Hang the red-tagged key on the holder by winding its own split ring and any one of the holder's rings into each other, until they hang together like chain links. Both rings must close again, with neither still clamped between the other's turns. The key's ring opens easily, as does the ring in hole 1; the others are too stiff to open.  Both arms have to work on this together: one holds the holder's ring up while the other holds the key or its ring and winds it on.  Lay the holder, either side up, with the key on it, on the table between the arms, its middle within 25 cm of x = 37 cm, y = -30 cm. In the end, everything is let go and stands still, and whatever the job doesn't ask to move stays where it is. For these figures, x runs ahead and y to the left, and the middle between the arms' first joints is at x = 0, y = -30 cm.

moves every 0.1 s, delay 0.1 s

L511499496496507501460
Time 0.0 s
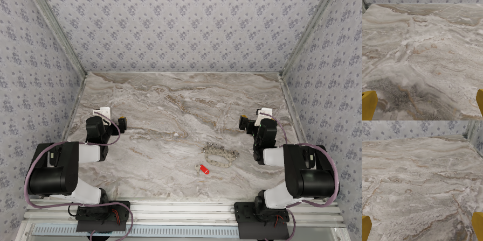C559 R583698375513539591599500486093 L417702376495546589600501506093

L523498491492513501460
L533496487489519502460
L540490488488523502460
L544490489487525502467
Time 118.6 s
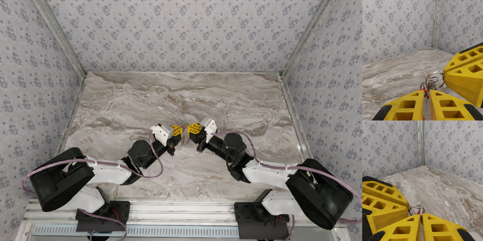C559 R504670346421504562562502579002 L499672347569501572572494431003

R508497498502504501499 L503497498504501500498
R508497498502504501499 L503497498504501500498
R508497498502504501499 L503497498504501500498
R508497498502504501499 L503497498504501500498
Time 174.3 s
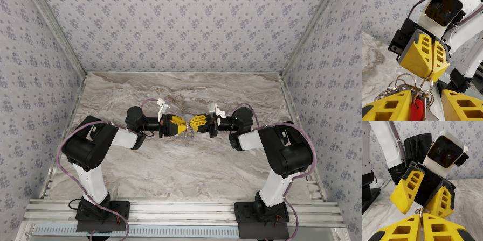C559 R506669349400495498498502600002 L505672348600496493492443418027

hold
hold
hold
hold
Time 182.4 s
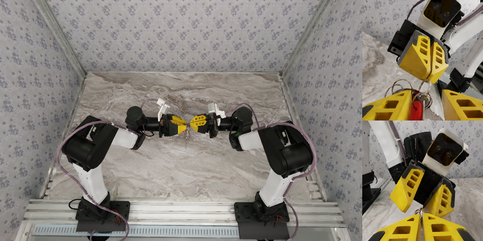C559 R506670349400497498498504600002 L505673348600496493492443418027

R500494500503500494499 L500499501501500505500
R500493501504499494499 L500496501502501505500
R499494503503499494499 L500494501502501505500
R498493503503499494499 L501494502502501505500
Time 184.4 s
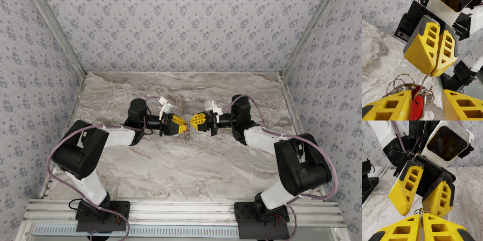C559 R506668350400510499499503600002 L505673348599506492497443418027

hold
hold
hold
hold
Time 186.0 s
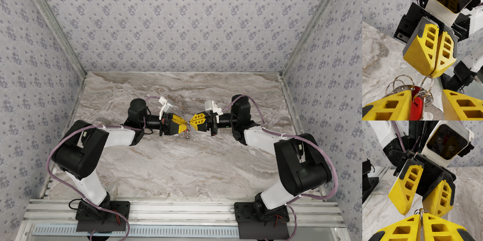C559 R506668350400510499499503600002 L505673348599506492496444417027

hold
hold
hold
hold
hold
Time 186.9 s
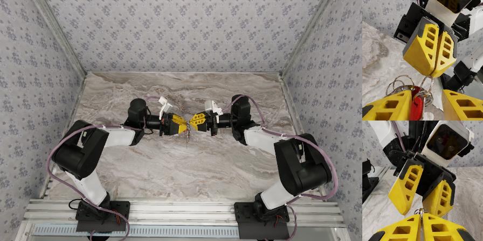C559 R506668350400510499499503600002 L505673348599506492496444417027

hold
hold
hold
hold
hold
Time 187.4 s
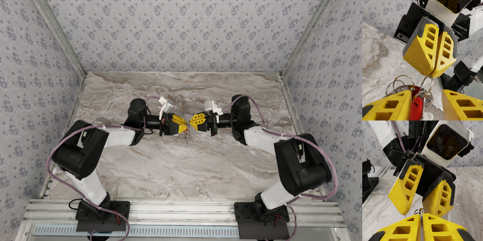C559 R506668350400510499499503600002 L505673348599506492496444417027

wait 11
L500501501
L501501502
L501501502500499501495
L501499502500499500495
L500498502500499500495
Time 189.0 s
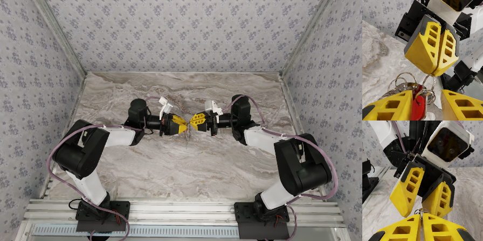C559 R506668350400510499499502600002 L505674348599506492497443418024

L500498502500499500495
L500498502501499500495
L500498502501499500495
L500498502500499500495
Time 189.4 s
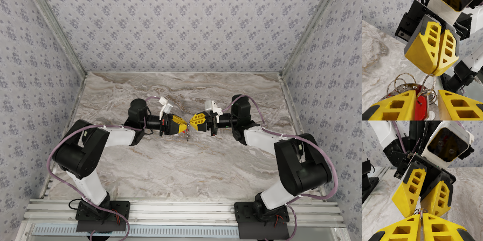C559 R506668350400510499499502600002 L505674348599506492497443418019

L500498502500499500495
L500498502500500500508
L500498501
L501498501
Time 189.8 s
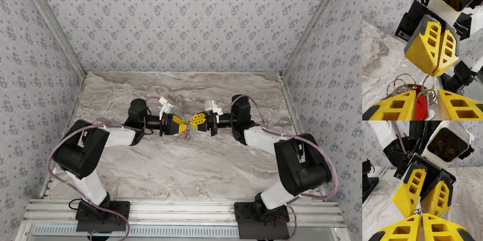C559 R506668350400510499499502600002 L505674349599506492497443418018

L501498501
L500498501
hold
L500499500509500499500
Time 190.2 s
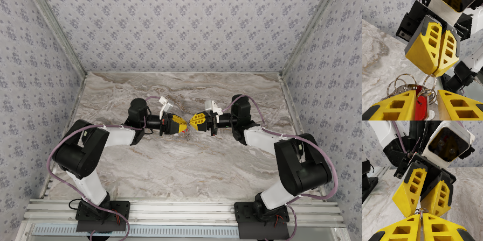C559 R506668350400510499499502600002 L505673349599506492497443418018

L500499500517501499500
L500499499524501498500
L500499499528501498500
L500500498530501498500
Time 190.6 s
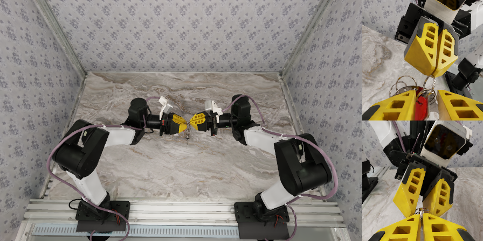C559 R506668350400510499499502600002 L505673349599506492496453412018

L499500498531501498500
L499500498532502498500
L499500497532502498500
L499500497532502498500
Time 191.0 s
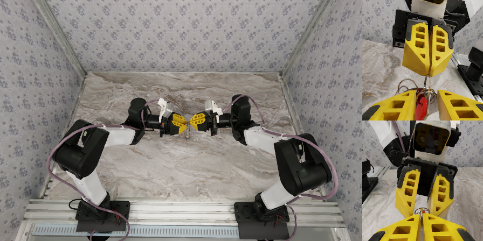C559 R506668350400510499499502600002 L505673350600506493494478403018

L499500497531502498500
L499499496531502498500
L499500496531502498500
L499500494532503498500
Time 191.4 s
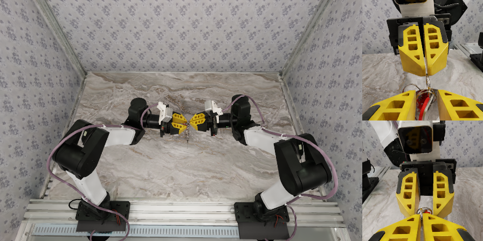C559 R506668350400510499499502600002 L505673350600506494493506400018

L499500494532503498500
L499500494532503498500
L499500494532503498500
L499500493532503498500
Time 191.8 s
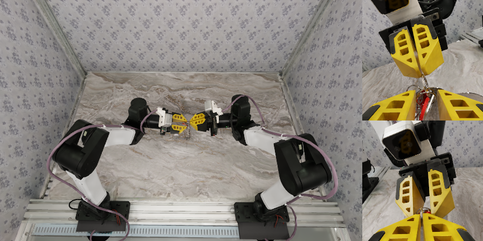C559 R506668349400510499499502600002 L505673350600506494492533406018

L499500493532503498500
L498500493524502498500
L499500493515502499500
L498499493509502499500
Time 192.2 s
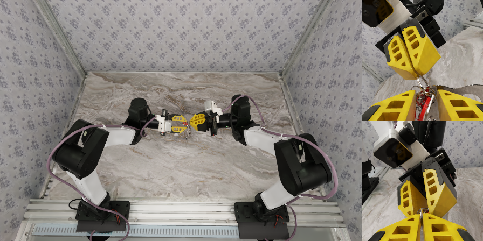C559 R506668349400510498498502600002 L505673350600506494492555417018

L498500493506502499500
L498500492504502499500
L498499492503502499500
L498500493
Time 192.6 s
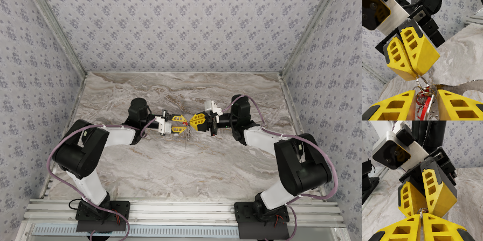C559 R506668349400510498498502600002 L505673350600506494492559420018

L499500493
L499499494
L499498495
L500498495
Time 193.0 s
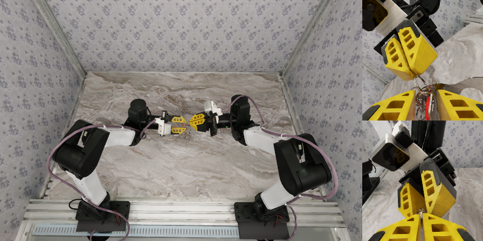C559 R506668349400509498498502600002 L505674350600506494492561421018

L500498496
R501501501 L500498497
R502501502 L500498497
R501501502 L500498497
R501501502 L500499497
R501501502 L500499498
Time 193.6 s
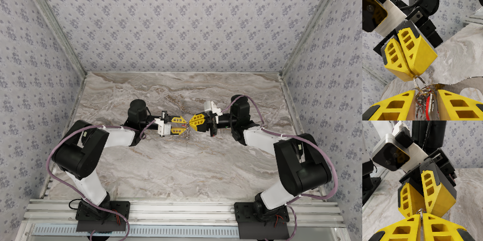C559 R505668348400509497497502600002 L505674349600506494492561421018

R501501502
R501501501
R501501501
R501501502
R501501502
R501501502
R501501502
R501501501
R501501502 L500499499500500500514
R501501501 L500499499500500500507
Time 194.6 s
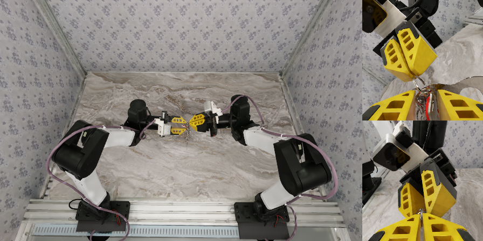C559 R506668349400509497497502600002 L505673349600506493491561421021

hold
R498500498 L501503503
R498499499 L501504503
L501503503
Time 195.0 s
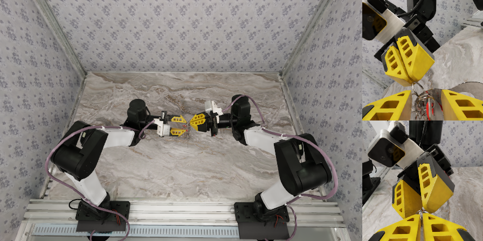C559 R506668349400510498498503600002 L505672348600505492490562422026

L501503503
L498503504495498501500
L495503505490498502500
L493503505487498502500
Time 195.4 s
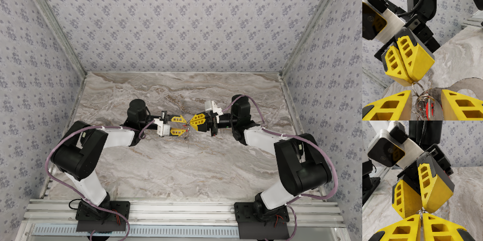C559 R506668349400510498498503600002 L505672348600505492490561421026

L493503505472497503500
L495503503458497504500
L495503503447497505500
R500499498 L495503503441496505500
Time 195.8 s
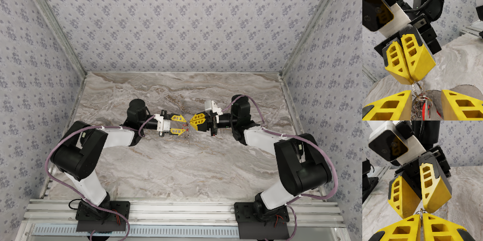C559 R506669350401510499500503600002 L504672348600505492490542410026

R500499497 L495504503438496505500
R500499497 L495504504436496506500
R500499498 L496504504435496506500
R500499498 L496506503434496506500
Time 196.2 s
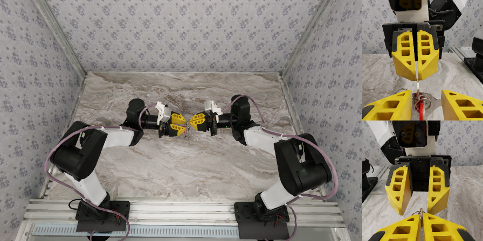C559 R506669350401510499500503600002 L504672348600505492492491401026

R500499498 L497507503450497505500
L497508503466498504500
L497508503479499503500
L497508503486499503500
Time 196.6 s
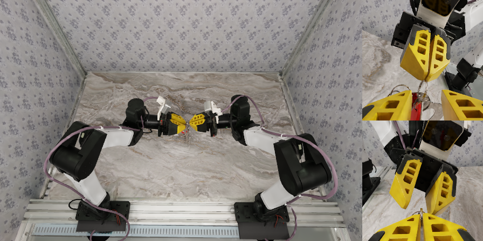C559 R506669349401510498498503600002 L504671348600505492495453412026

L498508503490499503500
L498508503492499502500
L498508503493499502500
L498507502495500502500
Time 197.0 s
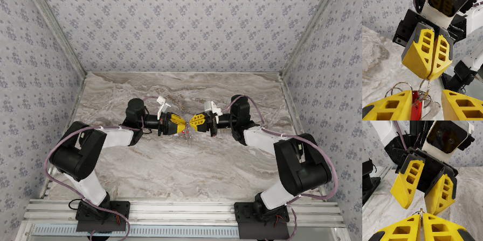C559 R506668349400510497498503600002 L504671348600505492496447416026

L499506502497500501500
R501502500 L499504503
R501502499 L499502505
R501502499 L499501505
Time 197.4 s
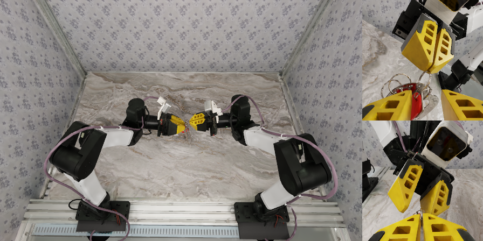C559 R506668349400509499499500600002 L503673348599506491496442419026

R501502499 L500500504
R500502498 L501498502503499500500
R500502498 L501497502503499499500
R500502498 L501497502503499499500
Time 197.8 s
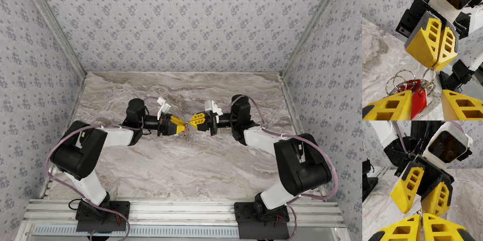C559 R506668350400509499499501600002 L503674348599507491497441419026

R500502498 L501497502503499499500
L501498502
L501498502
hold
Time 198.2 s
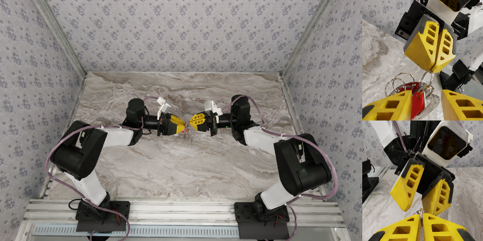C559 R506668349400510499499502600002 L503673348599506491496442418026

hold
hold
hold
hold
hold
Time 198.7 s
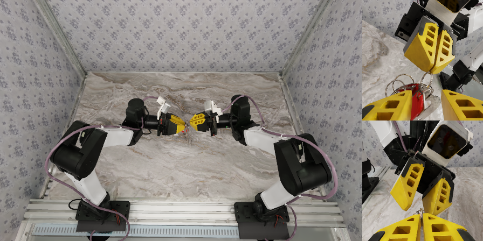C559 R506668349400510499499502600002 L503673348599506492496443418026

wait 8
L496499500
L493499500
L493499499
L492499499499495501500
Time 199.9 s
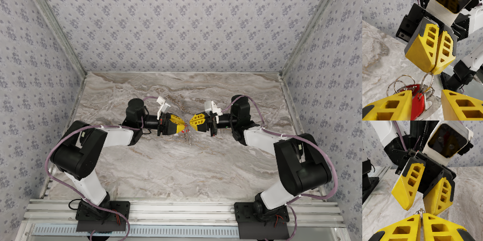C559 R506669349401510499499503600002 L503673349600506492497444417026

L493499497499491501500
L493499496499487501500
L494497495499485501500
L496494496500484501500
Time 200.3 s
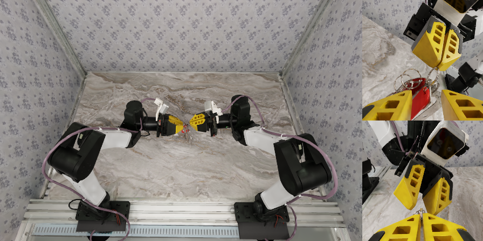C559 R506669349401510498499503600002 L501674349600507500505443418026

L499493495500484500500
L499494495499484500500
L498496496499483500500
L497495498499483500500
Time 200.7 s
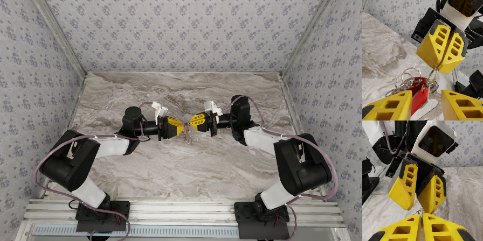C559 R506669349401510498499503600002 L501674349598509515518444419026

L497494497499483500500
L497494498499482500500
L496497497498482500500
L495500498497482500500
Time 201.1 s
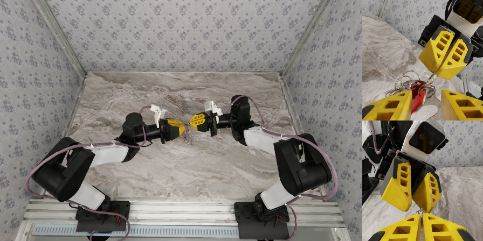C559 R506669349401510498499503600002 L502673349595510530530446421026

L494501499496482500500
L494501499496486500500
L493501499496490500500
L493502498496494500500
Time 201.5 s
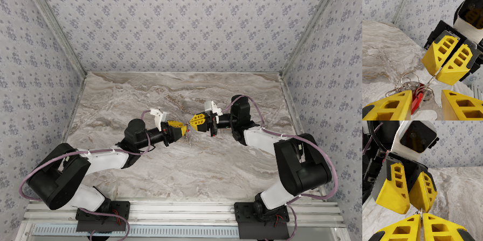C559 R506669349401510498499503600002 L503672349590510543541447426026

L494503496496497499500
L495502494496499499500
L496501492497499499500
L497500494
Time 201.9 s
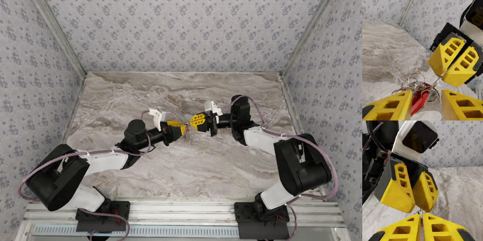C559 R506669349401510498499503600002 L501673349588512546544446429026

L499499496
hold
L500502499
hold
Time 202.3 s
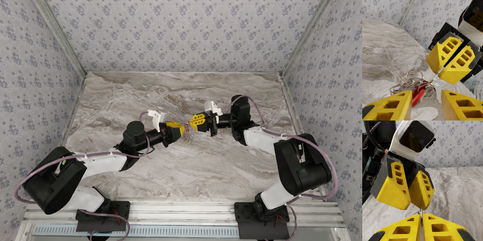C559 R506669349401510498499503600002 L501673348588511546544444430026

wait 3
L501500500
L503501501
L505501502
L505502503
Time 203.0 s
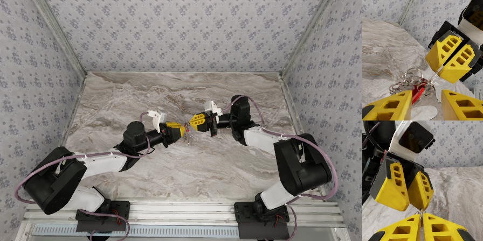C559 R506669349401510498499503600002 L501673348588512546544444430026

L506502504
L507502505
L508502506
L508500507
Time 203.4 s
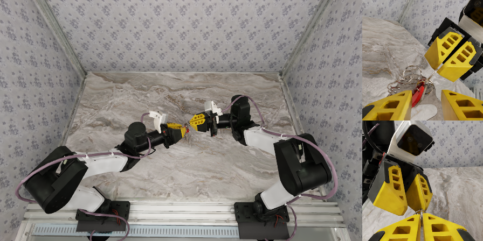C559 R506669349401510498499503600002 L502674347588513546545444430026

L509498508
L509495509
L509492509503500498500
L507488509503500497500
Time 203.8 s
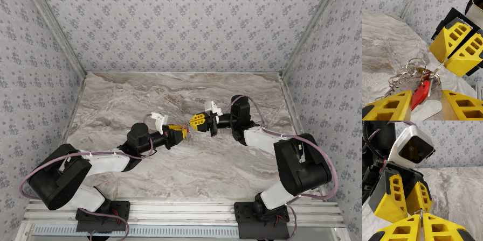C559 R506669349400510498499503600002 L503677347588516546546443431026

L506487508504500497500
L506489508503500497500
L506489507503500497500
L505490506503500497500
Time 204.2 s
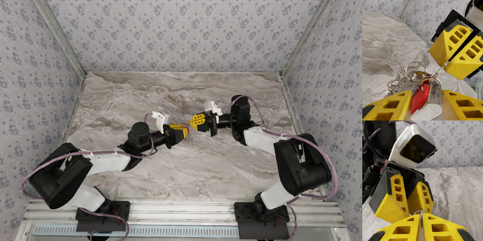C559 R506669349400510498499503600002 L504676348588515546545443431026

L502493504503500498500
L501496502
L500498501
hold
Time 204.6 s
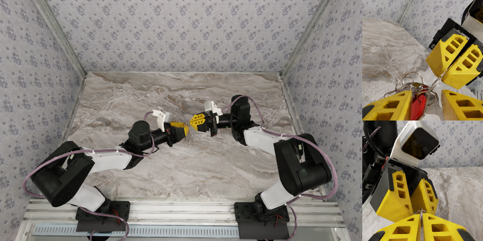C559 R506669349400510498499503600002 L505674349588512546544444430026

hold
hold
hold
hold
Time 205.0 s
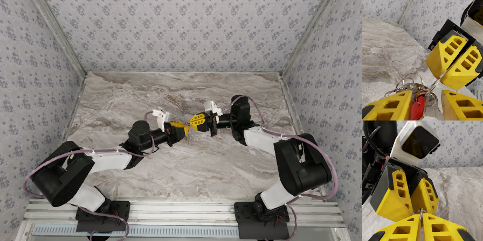C559 R506669349400510498499503600002 L505674349588511546544444430026

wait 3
L500501500499500500495
L500501500499500500495
L500501500500500500495
L500501500500500500495
L500501500499500500495
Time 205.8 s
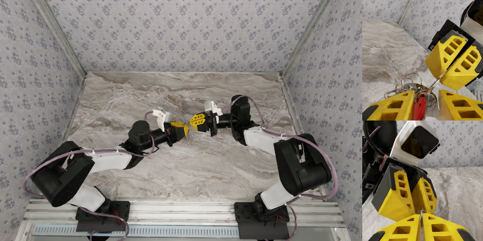C559 R506669349400510498499503600002 L505674349588511546544444430020

L500501500499500500495
L500501500499500500495
L500501500500500500495
L500501500500500500508
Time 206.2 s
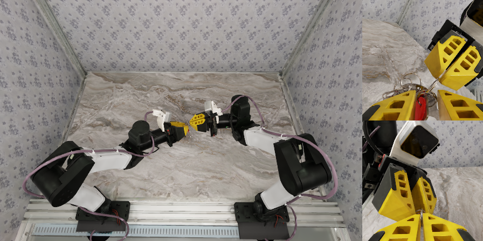C559 R506669349400510498499502600002 L505674349588511546544444429018

hold
hold
hold
L500501500501503501500
L500501500502506502500
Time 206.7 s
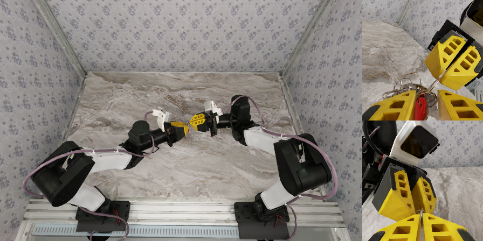C559 R506669349400510499499502600002 L505674349588511546544444429018

L501501499503509502500
L500501498504511503500
L500501497505512503500
L500501497506512503500
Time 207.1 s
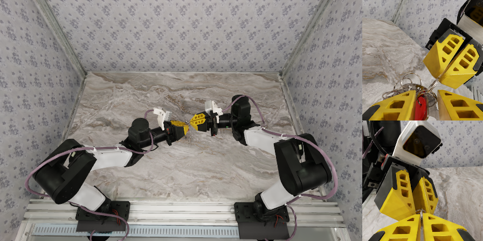C559 R506669350400510499499502600002 L505674350591511540539445426018

L500502496506512503500
L500502496506512503500
L500502496506513503500
L500502495506513503500
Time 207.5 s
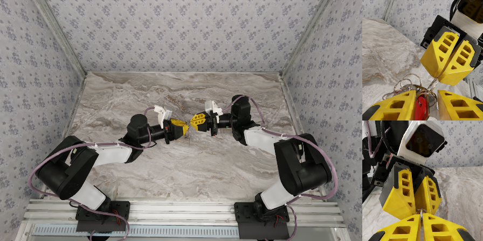C559 R506669350400510499499502600002 L505674350594510532532449420018

L500502495506513503500
L500502495505513503500
L500503494505513503500
L499504494505514503500
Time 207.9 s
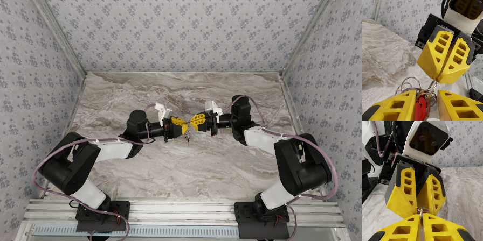C559 R506669350400510499499502600002 L505673350597509523525453415018

L499504493505514503500
L499504493504514503500
L499504493503511502500
L499504493502508502500
